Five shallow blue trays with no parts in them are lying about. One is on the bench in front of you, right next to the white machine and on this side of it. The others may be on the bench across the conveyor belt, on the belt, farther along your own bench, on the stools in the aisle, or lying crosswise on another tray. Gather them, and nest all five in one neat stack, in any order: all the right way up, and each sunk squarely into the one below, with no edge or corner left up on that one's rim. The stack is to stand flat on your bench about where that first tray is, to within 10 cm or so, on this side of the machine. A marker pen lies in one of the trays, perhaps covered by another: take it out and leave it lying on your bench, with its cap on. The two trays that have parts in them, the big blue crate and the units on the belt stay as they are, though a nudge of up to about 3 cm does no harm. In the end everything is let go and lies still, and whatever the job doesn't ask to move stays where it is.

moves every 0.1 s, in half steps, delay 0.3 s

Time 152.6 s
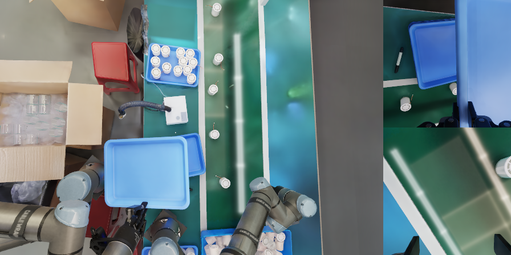C583 R631759185500600500413500549087 L478687193529586542482462591013

L644718504497492527490
L608676505498492521490
L596694508498492521490
L581712511498492521490
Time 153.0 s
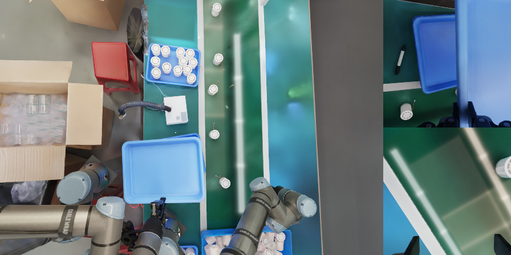C583 R631759185500600500413500549087 L495704192520588542483461590013

L572736515496492522490
L557754519496492525490
L538700515497494520490
L521694517497494520490
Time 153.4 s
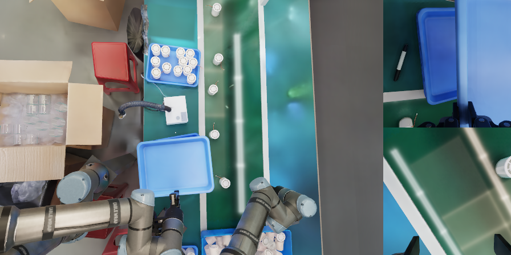C583 R631759185500600500413500549087 L508727193511590542484460590013

L509684516497494517490
L499676516497494517490
L493658515498494514490
L491622511498494511490
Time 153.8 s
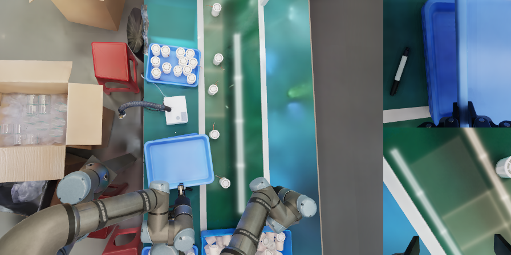C583 R631759185500600500413500549087 L514754194502591541485460590013

L491580509497496507490
L493548505
L495524503
L497512502
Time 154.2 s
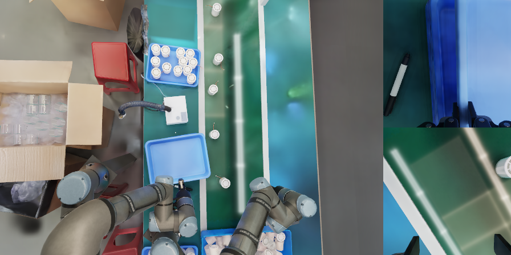C583 R631759185500600500413500549087 L514773196495592540486460590013

L498506501
L498504501
hold
hold
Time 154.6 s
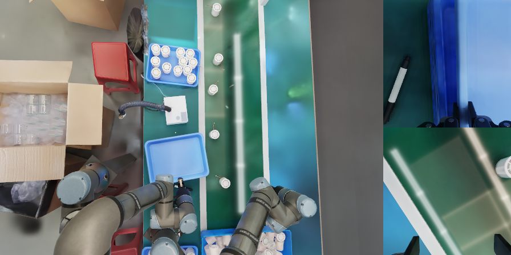C583 R631759185500600500413500549087 L513777196494592539485460591013

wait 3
L499510498
L497520500
L494530499
L494538499503500500490
L493540497
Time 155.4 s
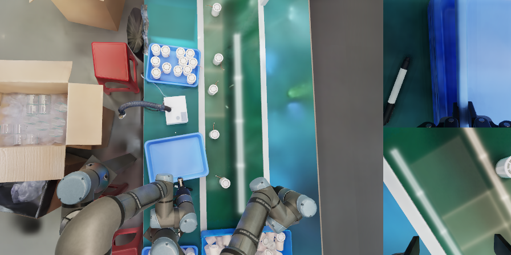C583 R631759185500600500413500549087 L513778197494592539485460591013

L494542499
L494540499
L497538500
L497534500
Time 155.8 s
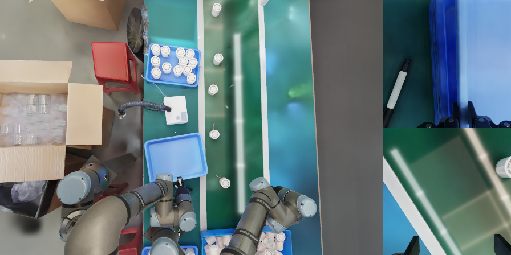C583 R631759185500600500413500549087 L512782197493592539485460590013

L499530498
L499526498
L499522498
L499516498
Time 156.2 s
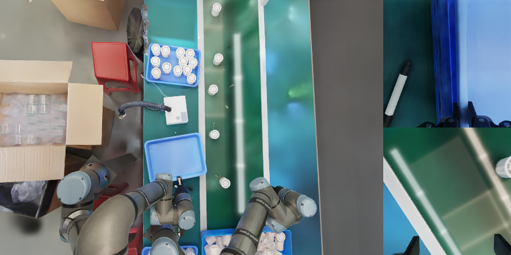C583 R631759185500600500413500549087 L512786197493591540485459590013

L502510499
L502506499
hold
L502500499500498500524
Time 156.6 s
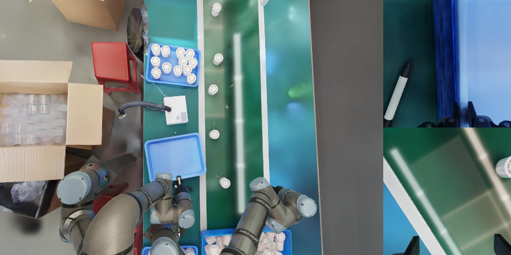C583 R631759185500600500413500549087 L512789197493591540485459590013

L502498499500498500524
L502498499500500500524
L500498500500500500524
L501486494500500500521
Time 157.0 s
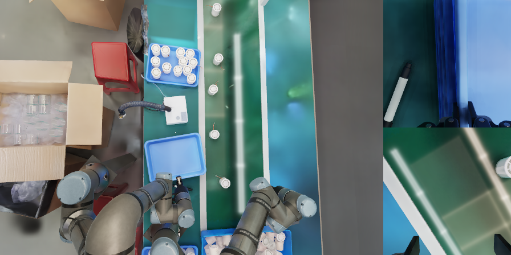C583 R631759185500600500413500549087 L512790197493591540485459590013

L501474492
L501474492
L502468489
L504464488
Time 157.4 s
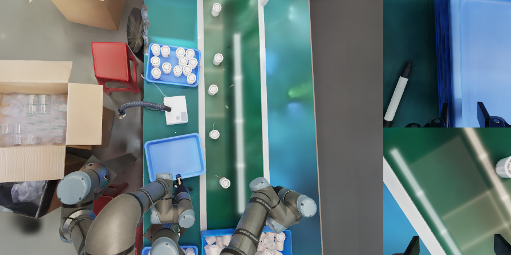C583 R631759185500600500413500549087 L512789196493591540485459590037

L502470489
L502466489500500500514
L502462489500500500514
L501468492500500500514
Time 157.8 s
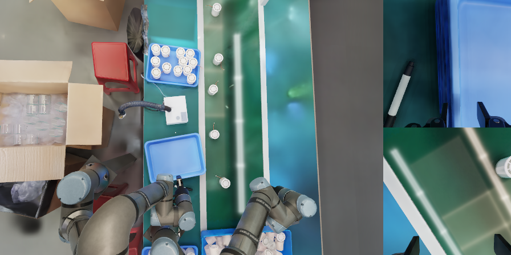C583 R631759185500600500413500549087 L512786195493591540485459590037

L501464492500500500533
L501462492499500498526
L503468493499500498519
L501464492499500498537
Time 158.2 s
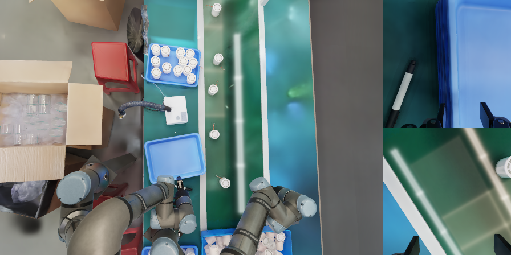C583 R631759185500600500413500549087 L512782194493591540485459590047

L501462492500500500529
L501468492500500500518
L501476494500500500518
L500486497500500500510
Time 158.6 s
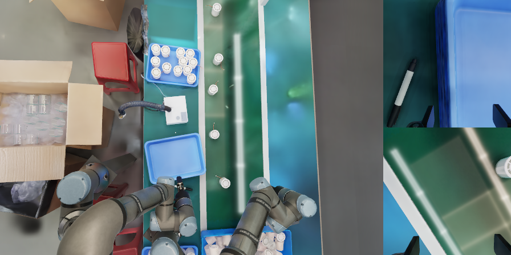C583 R631759185500600500413500549087 L512778193493591540485459590070

L502492499
hold
hold
hold
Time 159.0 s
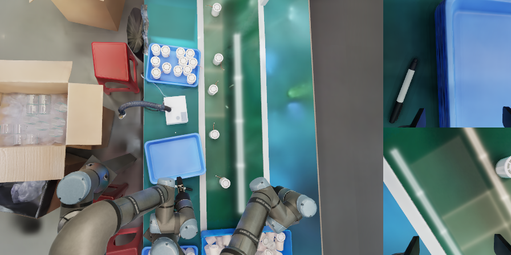C583 R631759185500600500413500549087 L512775192493591540485459590088

hold
hold
hold
hold
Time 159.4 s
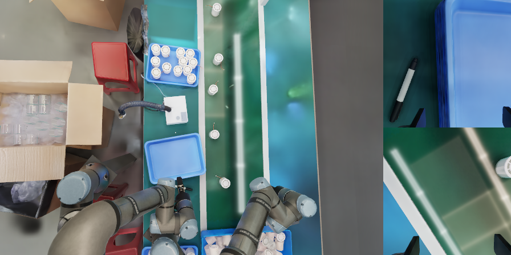C583 R631759185500600500413500549087 L513774192493591540485459590088

hold
hold
hold
hold
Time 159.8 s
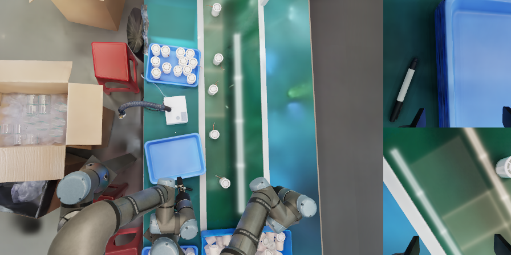C583 R631759185500600500413500549087 L513774192493591540485459590088

hold
hold
hold
hold
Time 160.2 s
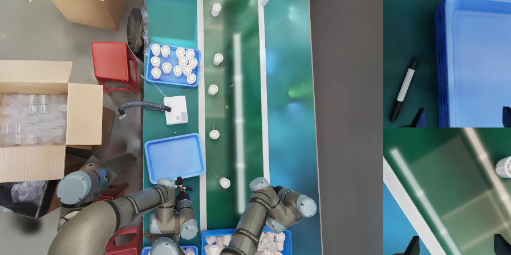C583 R631759185500600500413500549087 L513774192493591540485459590088

hold
hold
hold
hold
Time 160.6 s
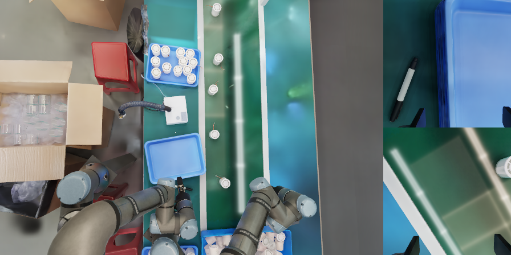C583 R631759185500600500413500549087 L513774192493591540485459590088

done
